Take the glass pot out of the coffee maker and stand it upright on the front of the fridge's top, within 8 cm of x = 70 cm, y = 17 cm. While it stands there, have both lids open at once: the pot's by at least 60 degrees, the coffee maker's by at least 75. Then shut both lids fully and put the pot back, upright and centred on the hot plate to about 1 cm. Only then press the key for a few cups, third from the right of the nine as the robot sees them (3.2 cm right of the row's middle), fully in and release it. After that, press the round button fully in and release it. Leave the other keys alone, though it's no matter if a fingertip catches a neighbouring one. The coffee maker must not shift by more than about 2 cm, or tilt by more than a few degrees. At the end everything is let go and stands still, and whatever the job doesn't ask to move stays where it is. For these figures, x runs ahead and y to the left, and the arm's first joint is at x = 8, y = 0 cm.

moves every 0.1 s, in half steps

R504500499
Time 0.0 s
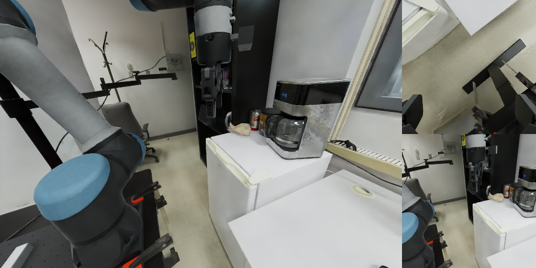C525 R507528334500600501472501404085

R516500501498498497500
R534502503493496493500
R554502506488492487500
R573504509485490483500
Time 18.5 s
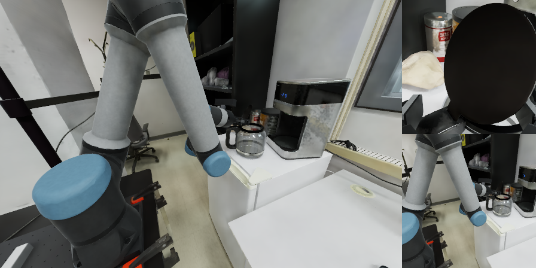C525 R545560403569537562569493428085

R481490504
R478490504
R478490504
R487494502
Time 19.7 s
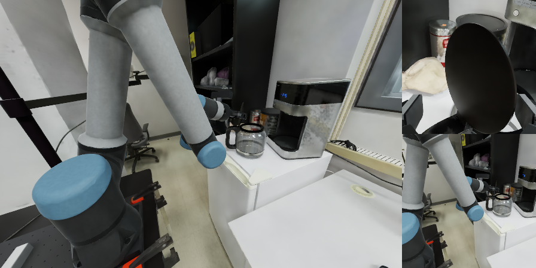C525 R541553403568538562569493428085

R506464498
R506464498
R505466496
R505464496
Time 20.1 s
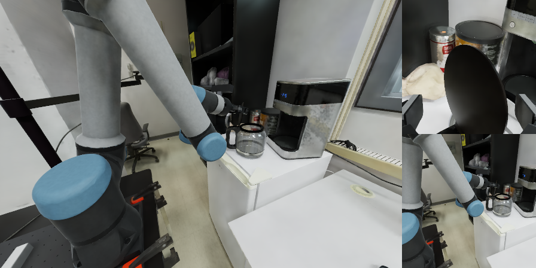C525 R542546403568538562569493428085

R506464498
R506474498
R504476499
R504474499
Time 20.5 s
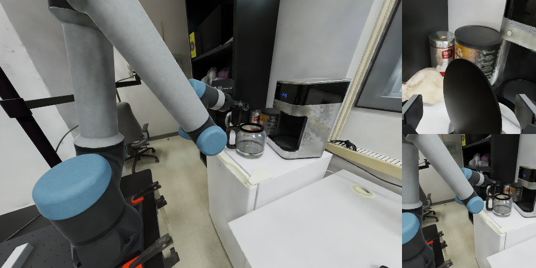C525 R542542403568538562569493428085

R506464498
R506464498
R506464498
R506464498
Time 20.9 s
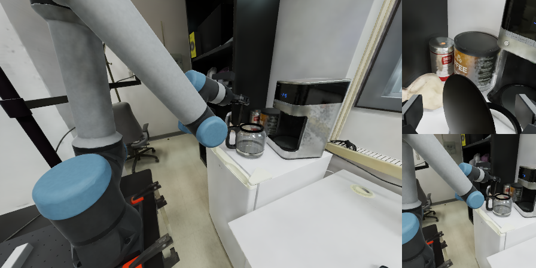C525 R542536402568538562569493428085

R506464498
R505466496
R504478499
R504490499
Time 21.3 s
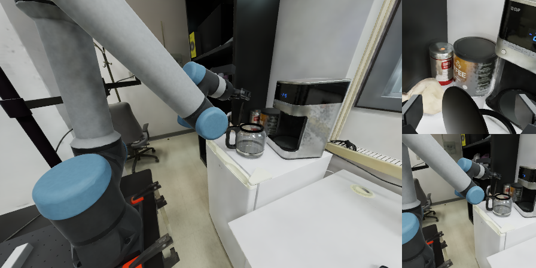C525 R543531402568538562569493428085

R503498500
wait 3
R512500499500504500500
R537498500500512503500
R571496503500522507500
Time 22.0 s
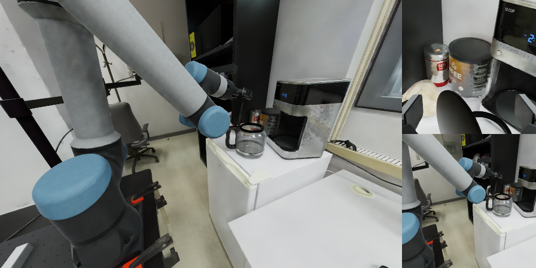C525 R547530402571538559566494425085

R604494506500534510500
R622492508501542512500
R631486511500550510500
R630482512501552509500
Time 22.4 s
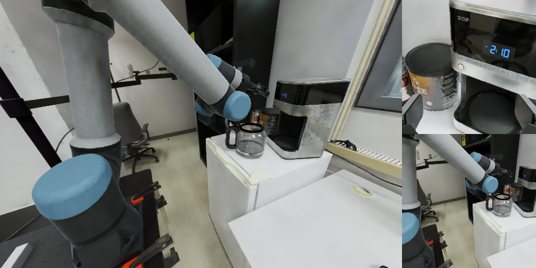C525 R568528403582543539544497410085

R621478513502554506500
R605476512502552503500
R588474513503548500500
R567476511503540498500
